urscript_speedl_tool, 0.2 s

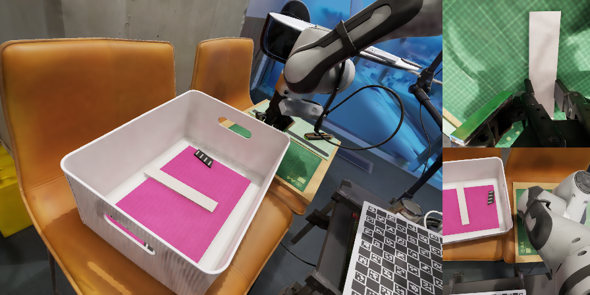R 267 402 633, -1 100 -2, -97 -2 -25, 30. Camera 440, 17 60 79, 96 -27 0

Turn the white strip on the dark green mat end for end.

speedl(in_tool([0.000, -0.005, -0.076, 0.00, 0.00, 0.00]), a=5)
rq_move(255)
